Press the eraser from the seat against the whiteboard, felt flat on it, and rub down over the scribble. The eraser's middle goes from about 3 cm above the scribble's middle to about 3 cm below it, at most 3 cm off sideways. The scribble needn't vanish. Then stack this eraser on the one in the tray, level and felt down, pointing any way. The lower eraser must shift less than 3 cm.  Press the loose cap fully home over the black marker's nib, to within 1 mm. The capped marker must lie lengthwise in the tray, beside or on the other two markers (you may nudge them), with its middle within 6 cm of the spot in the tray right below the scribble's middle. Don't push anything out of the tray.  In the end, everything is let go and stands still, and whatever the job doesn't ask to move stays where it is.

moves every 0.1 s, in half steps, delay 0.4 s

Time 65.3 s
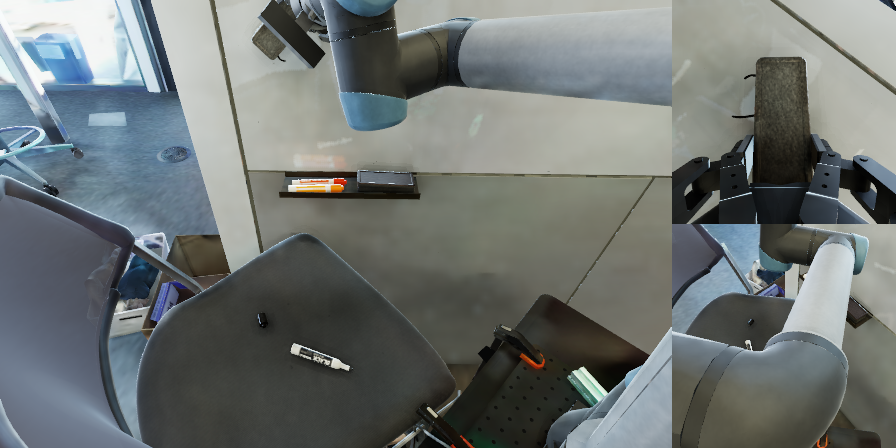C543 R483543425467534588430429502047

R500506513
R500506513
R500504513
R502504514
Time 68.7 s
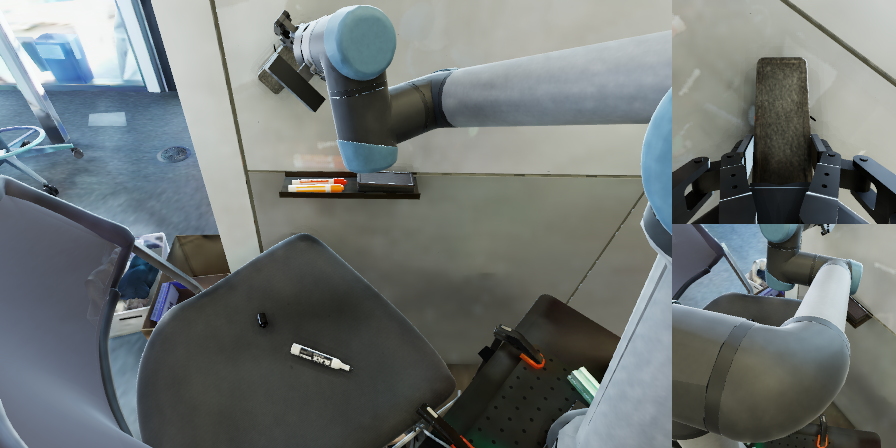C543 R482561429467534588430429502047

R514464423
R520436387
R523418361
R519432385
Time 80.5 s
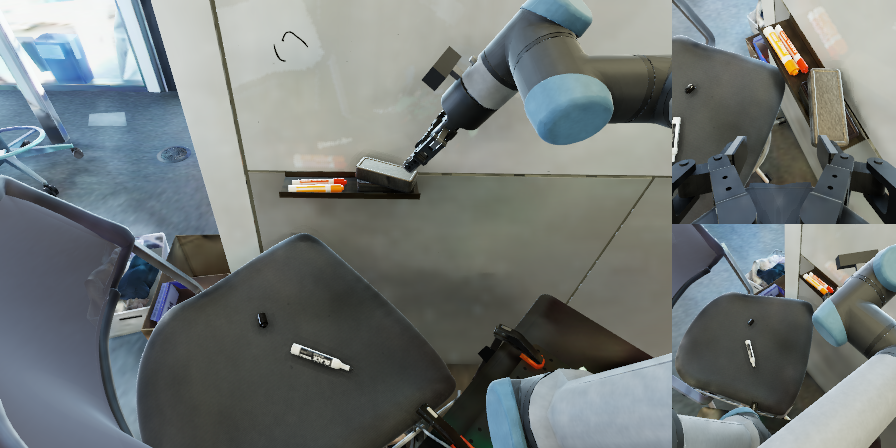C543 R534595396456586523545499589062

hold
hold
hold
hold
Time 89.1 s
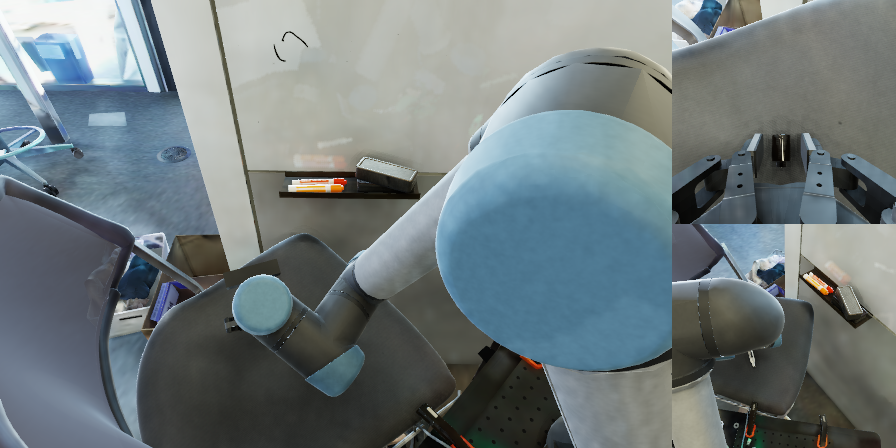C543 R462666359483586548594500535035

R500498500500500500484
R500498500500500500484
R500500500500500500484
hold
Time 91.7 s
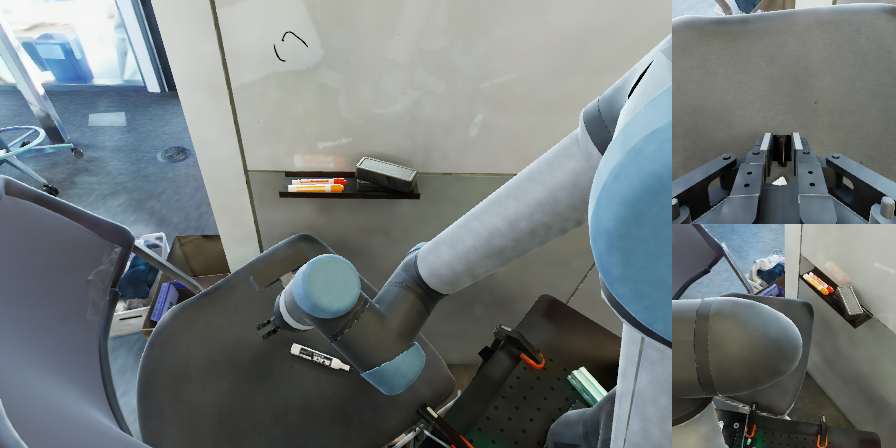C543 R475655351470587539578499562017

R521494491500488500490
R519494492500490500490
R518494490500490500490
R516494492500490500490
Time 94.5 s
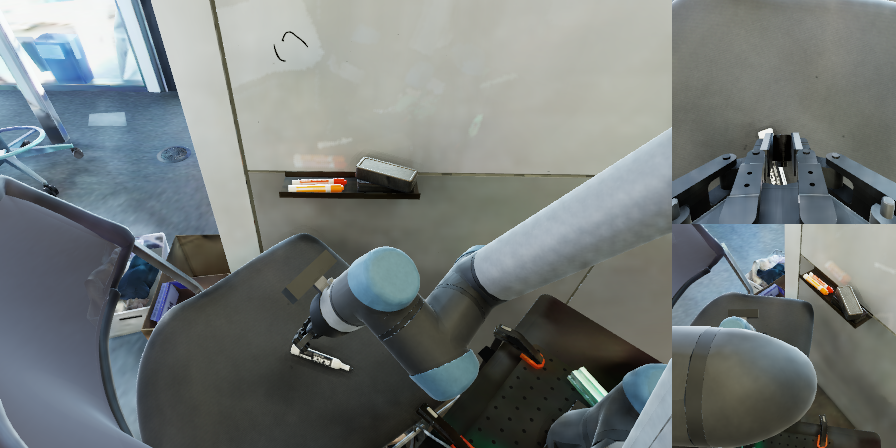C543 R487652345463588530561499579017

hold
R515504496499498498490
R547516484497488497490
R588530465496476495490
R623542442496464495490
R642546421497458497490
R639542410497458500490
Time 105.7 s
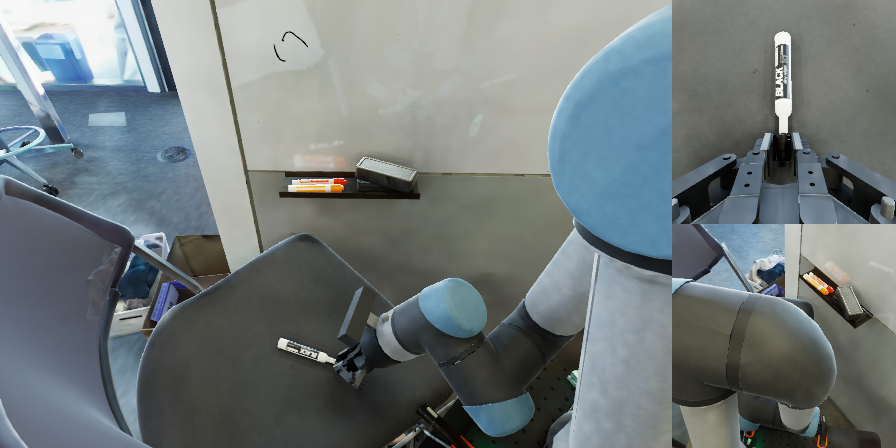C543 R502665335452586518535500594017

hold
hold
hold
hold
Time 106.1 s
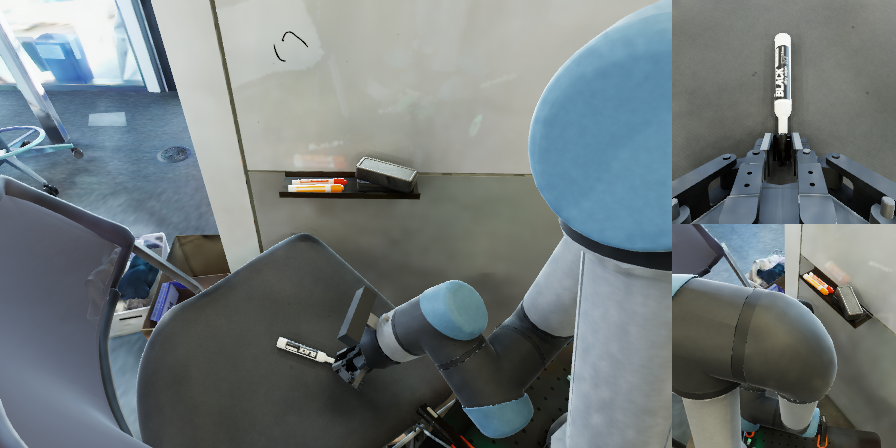C543 R501665335450585519535500594017

hold
hold
hold
R500500500501500494490
R502502499499500490490
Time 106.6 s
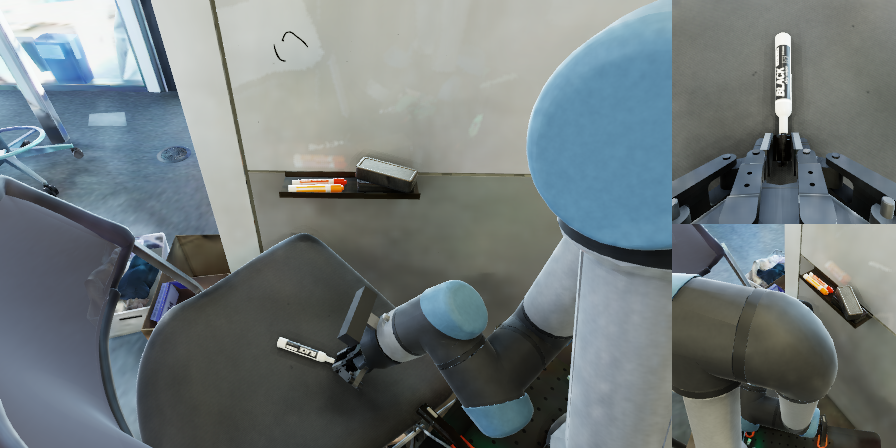C543 R501665335450585518536501593017

R501502502497500484490
R501502502495500481490
R500502503496500485490
R500502503497500490490
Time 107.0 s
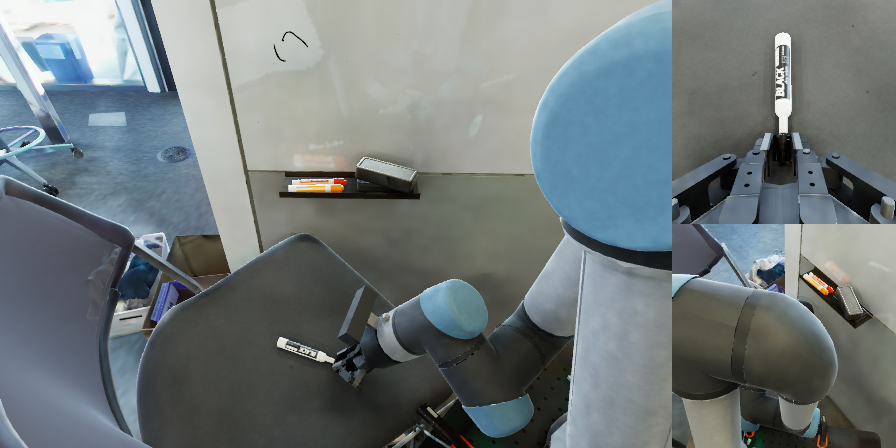C543 R502665335451585518536500593017

R497500503499500493490
hold
hold
hold
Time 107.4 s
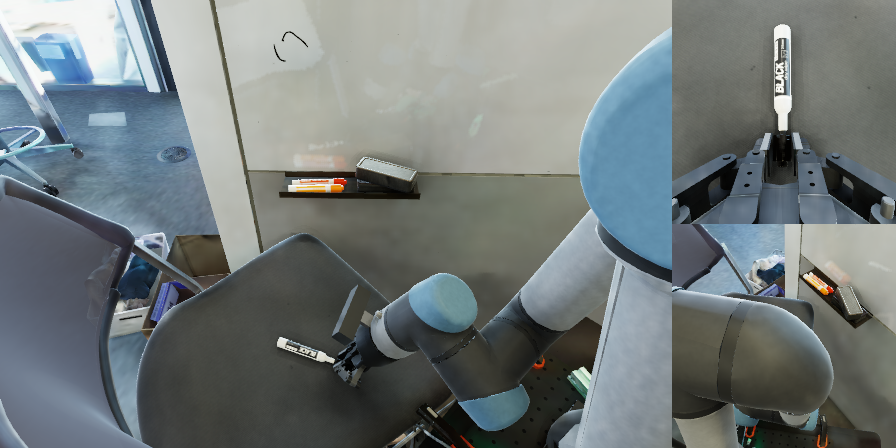C543 R502665335457589517536500593017

hold
hold
hold
hold
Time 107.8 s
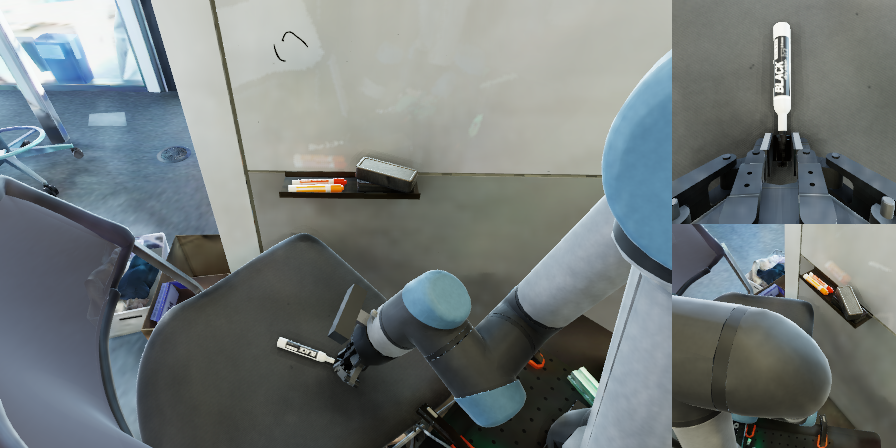C543 R502665335459590516536499593017

hold
hold
hold
hold
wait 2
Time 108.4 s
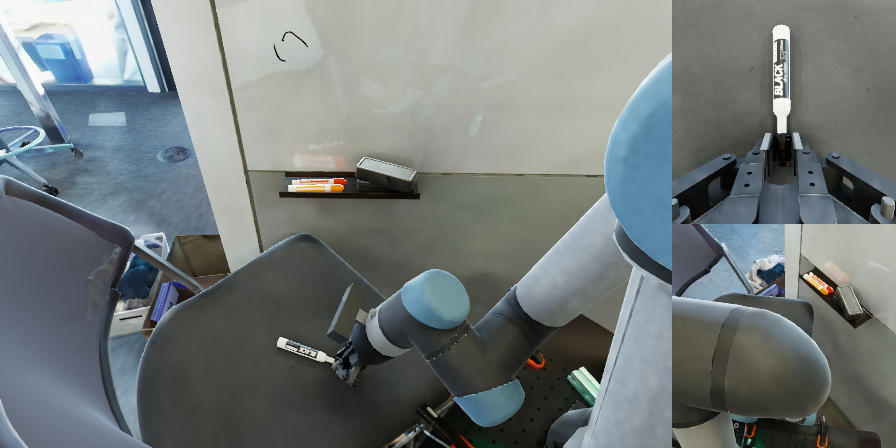C543 R501665336459590517536499593017

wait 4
R498500501
hold
R495500504
R495500504
R493500504
R493500504
R493500504
R493500504
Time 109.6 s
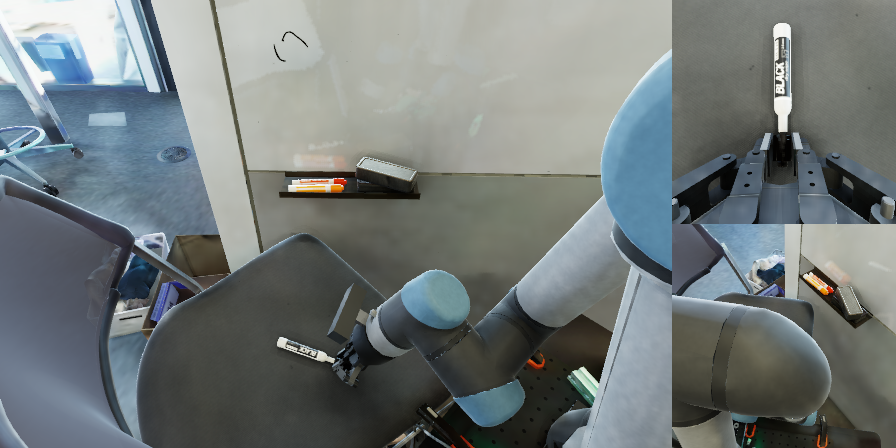C543 R502665336459590517536499593017

R493500504
R493500504
R494498502
R494498502
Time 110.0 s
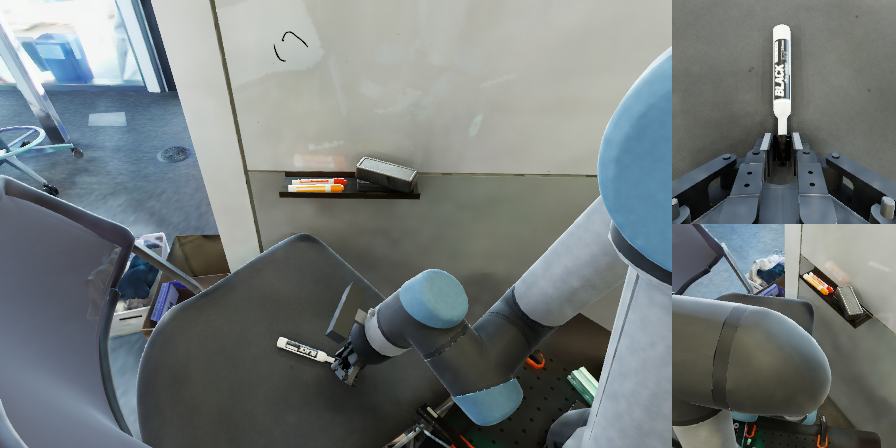C543 R501665336459590517536499593017

R496498501
R496498501
R496498501
hold
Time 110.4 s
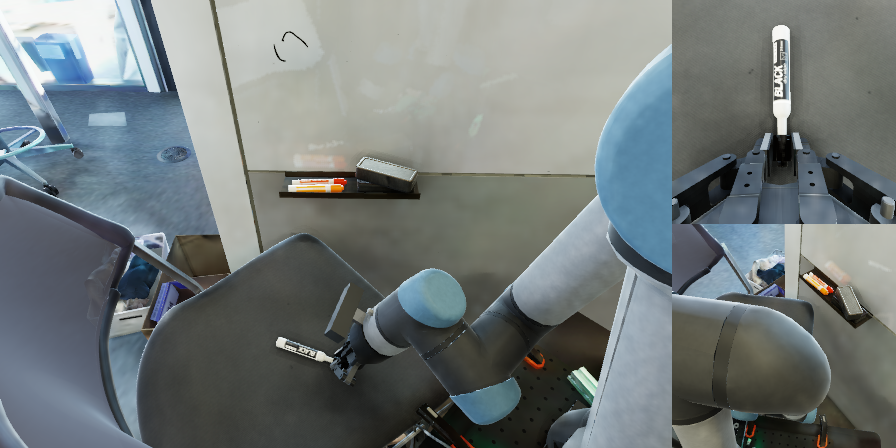C543 R501666336459590517536499593017

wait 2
R498498501502500506490
R498498501503500510490
R500500500505500509490
R500500500504500507490
hold
R498500501
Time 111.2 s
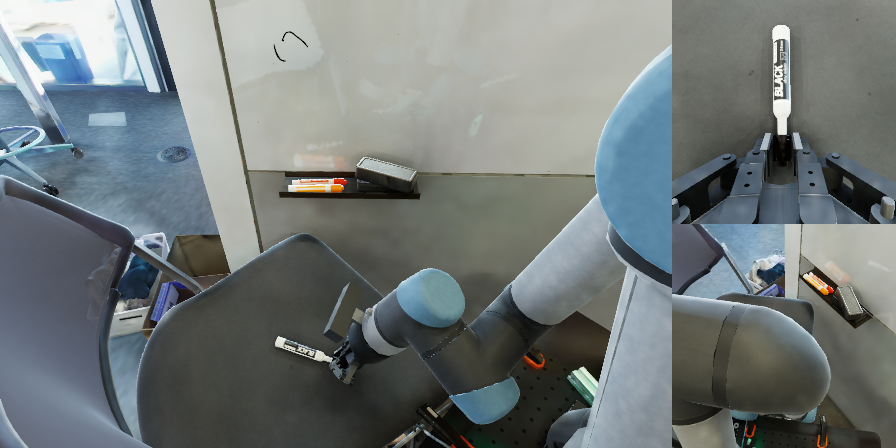C543 R500665336459589517536499593017

R498500501
R496500501
hold
R494500502
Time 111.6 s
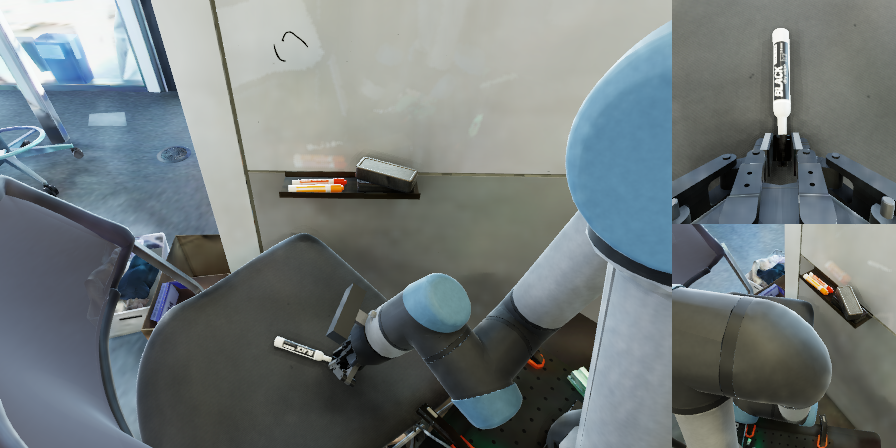C543 R500665336456588518536499593017

R493500504
R494500502
R494500502
R494500502
R495500504
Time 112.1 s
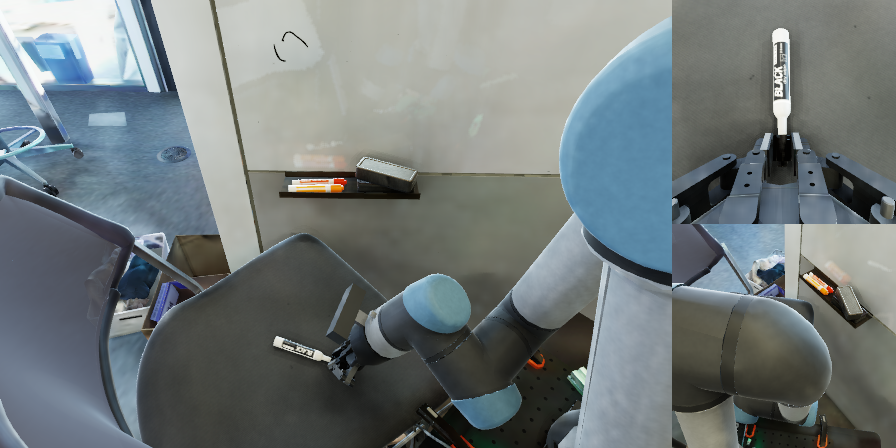C543 R499665336455588518536499593017

R497500503
hold
hold
hold
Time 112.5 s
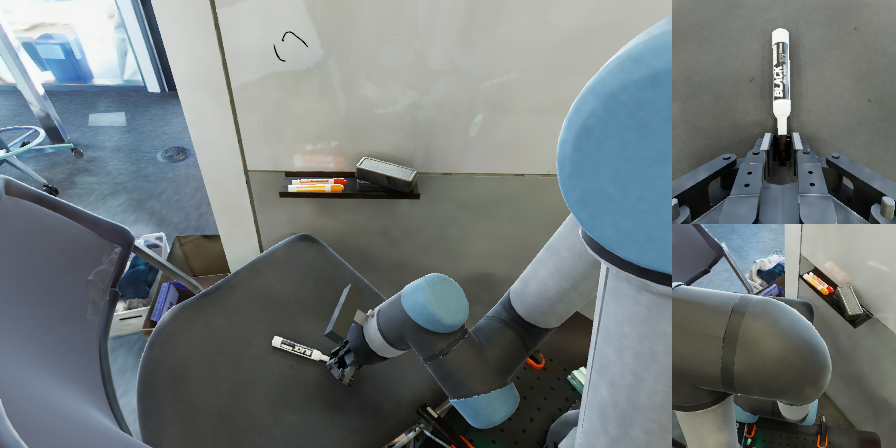C543 R499665337455587518536499593017

R500498500499500496490
R500496500496500493490
R500496500494500487490
R500494500493500482490
R500494500492500478490
R498492501491500476490
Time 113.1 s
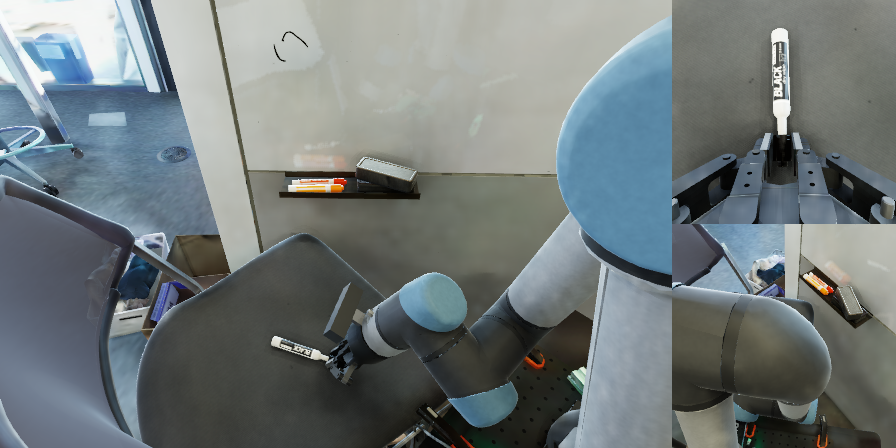C543 R498666337456588518536499593017

R498492501492500475490
R498492501491500474490
R497492503492500478490
R497492503493500480490
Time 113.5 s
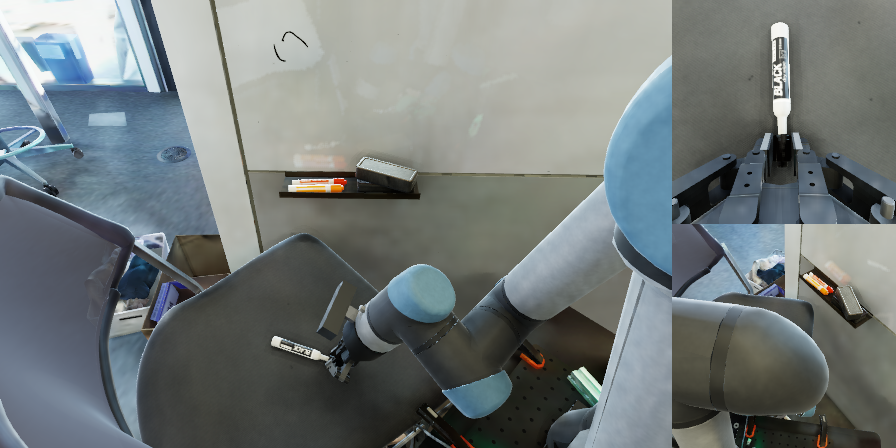C543 R499665337462591515536499593017

R496492501496500485490
R496494501498500491490
R496494501
R497496503
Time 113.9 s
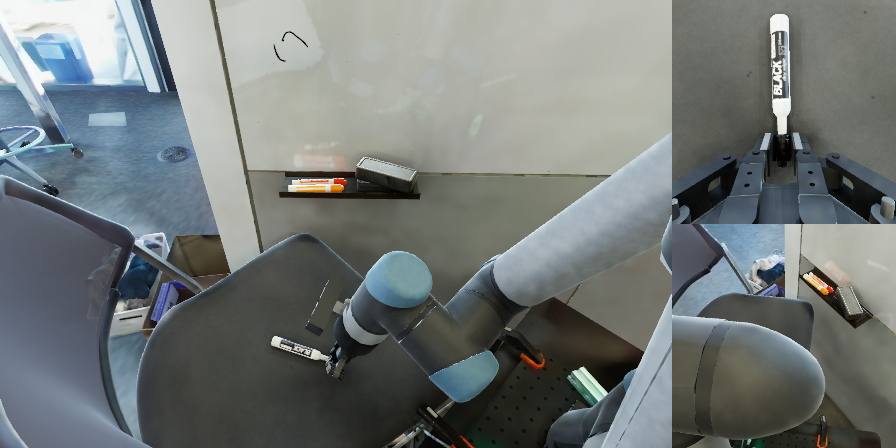C543 R498665337472595512536499593017

R497496503
R498496501
hold
hold
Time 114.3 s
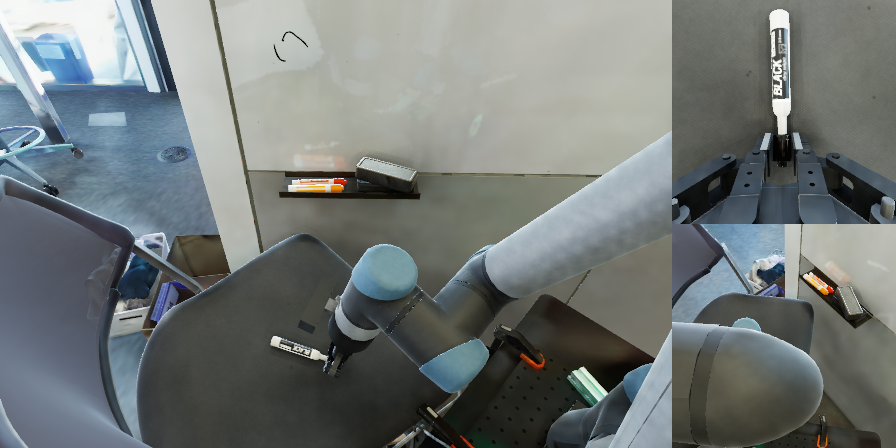C543 R498665337477597510535499593017

hold
hold
hold
hold
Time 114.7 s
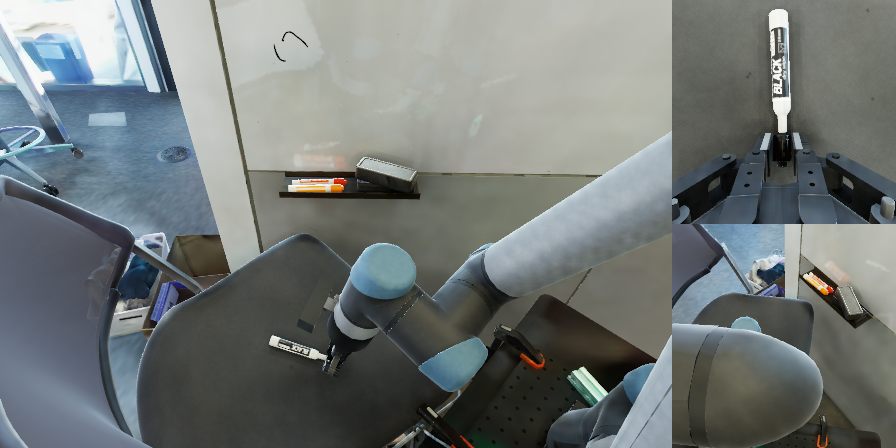C543 R498664337477597510535499593017

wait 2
R502504499
R501504502
R501504502
R500506503
R500504503
R497504503
R497504503
R495502504
R493502504
R493502504
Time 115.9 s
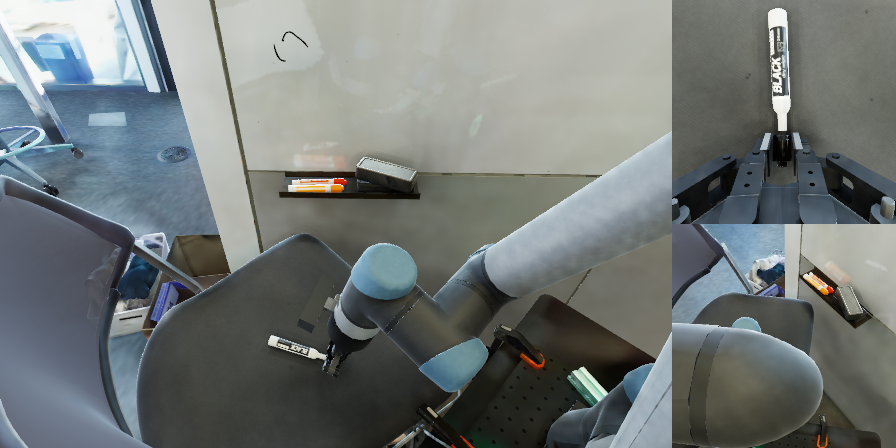C543 R498665337476597511536499593017

R493502504
R493502504
R494500502
R494500502
R497500503
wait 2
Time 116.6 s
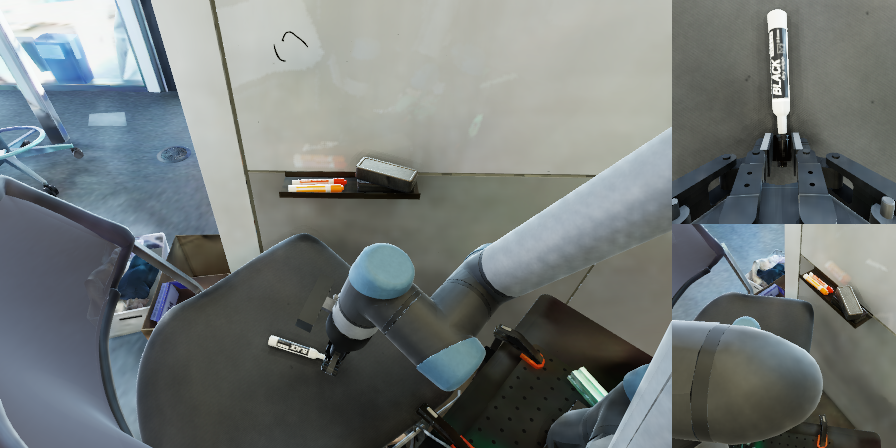C543 R497665338476597510536499593017

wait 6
R500502500
hold
R500504500
hold
R502504499
R502504499
R502504499
R502504499
R502506499
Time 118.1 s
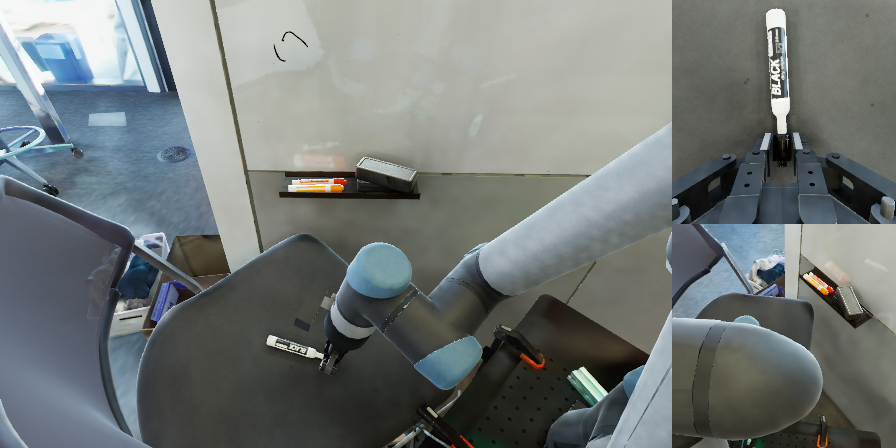C543 R496665338477597510536499593017

R503506497
R503506497
R500500500
hold
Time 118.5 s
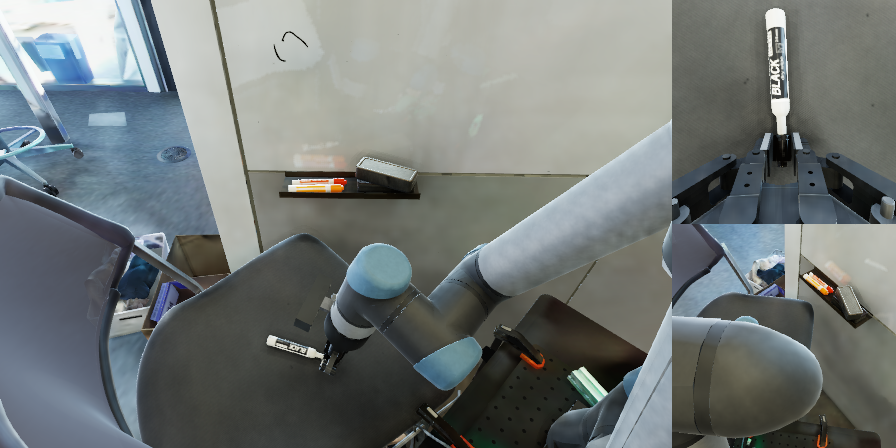C543 R496665338476597510536498593017

R500498500
R502496499
R502494499
R502492499
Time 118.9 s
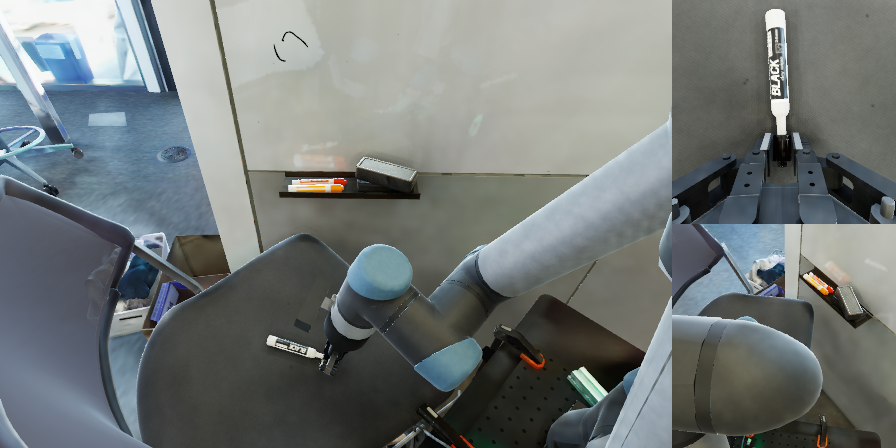C543 R496666338476597511536498593017

R500494500
R500494500
R498494501
R498494501
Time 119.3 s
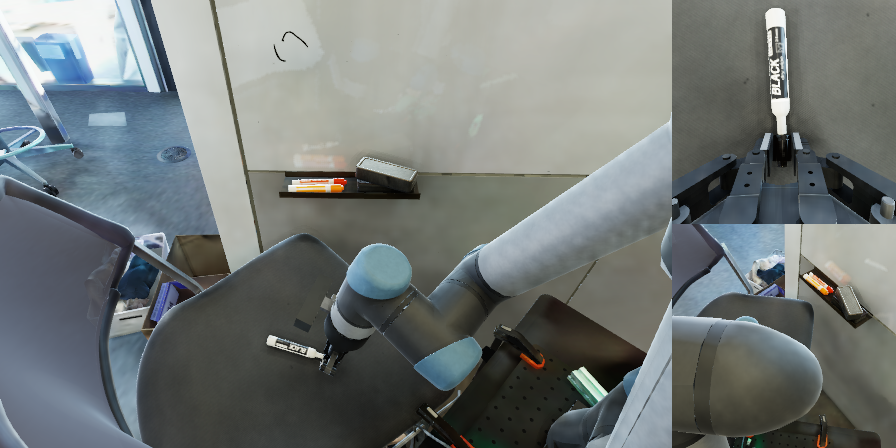C543 R496666338477597510536499593017

R498494501
R498496501
hold
hold
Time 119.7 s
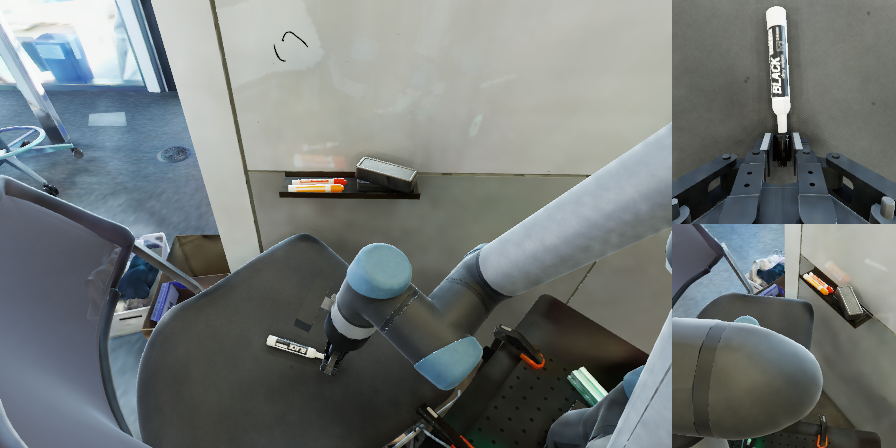C543 R497665338477597510536499593017

hold
hold
R498502501
R498504501
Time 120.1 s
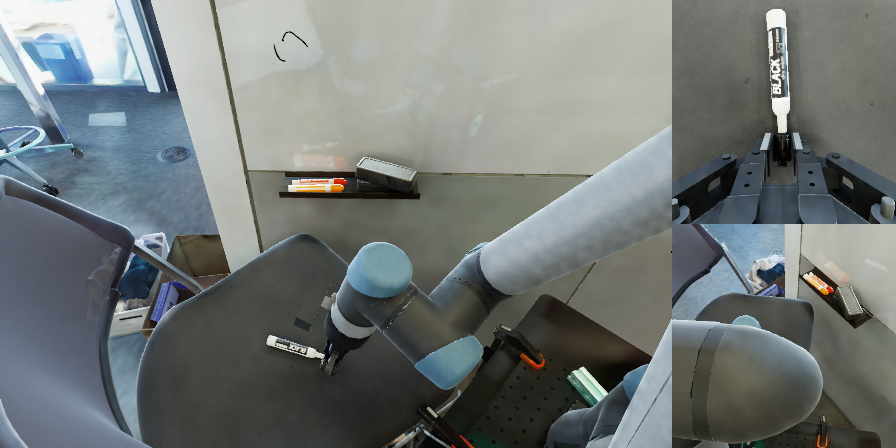C543 R496665338477597510536499593017

R498504501
R498506501
R498506501
R496506501
R496504501
R496504501
R496504501
R496506501
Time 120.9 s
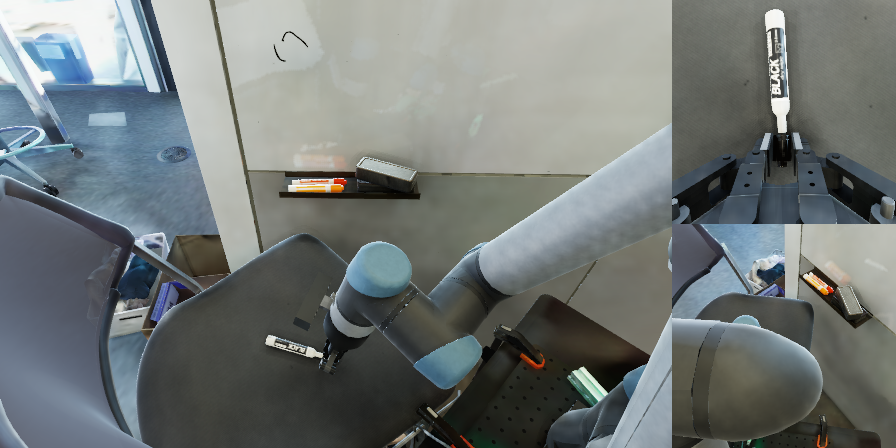C543 R496665338476597511536498593017

R497506500
R497506500
R497506500
R496506501
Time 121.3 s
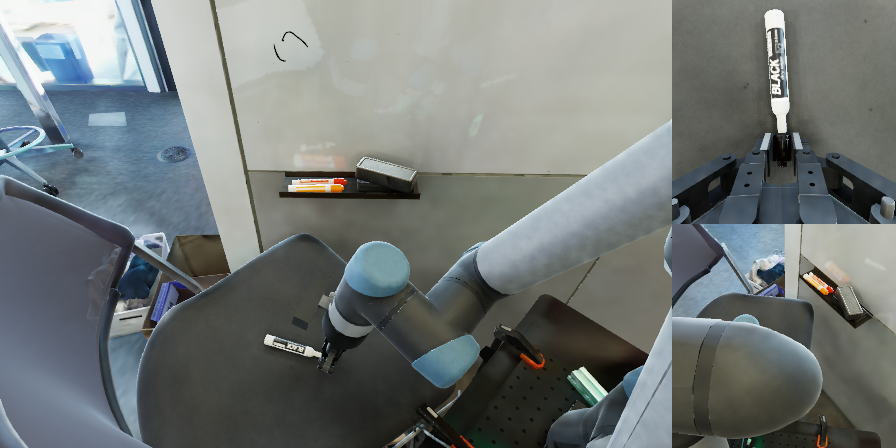C543 R495665339476597511535498594017

R496506501
R496506501
R496504501
R496504501
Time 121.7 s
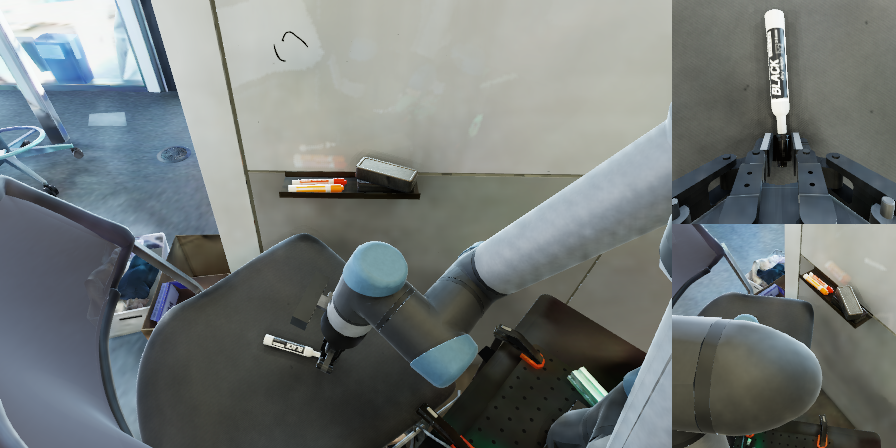C543 R495665339476597511535498594017

R497504500
R499504498
R500504497
R502504499
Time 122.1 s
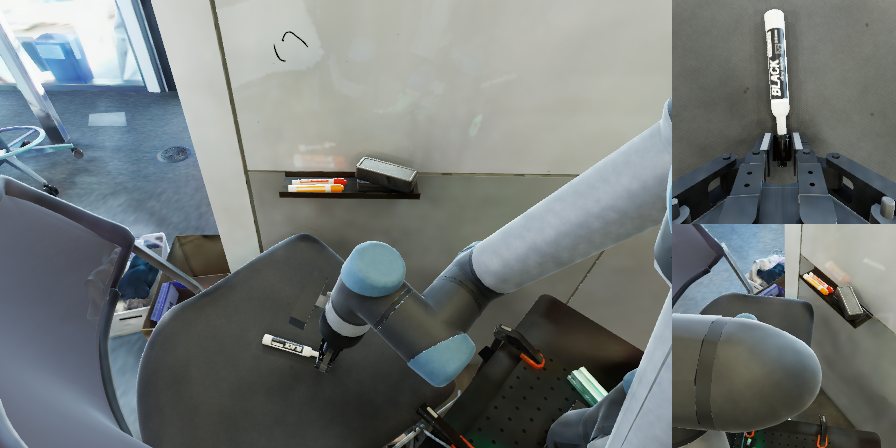C543 R494665339476597511535498594017

R502504499
R502504499
hold
hold
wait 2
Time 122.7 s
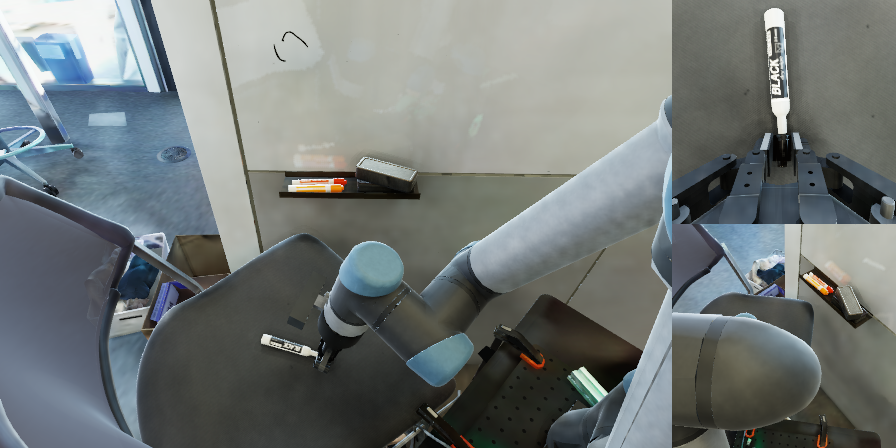C543 R494665339476597511535498593017

R500500500501498502490
R503498500501496502490
R503498500501492502490
R503498500500490500490
R503496500500490500490
R501496502500490500490
R501496502500492500490
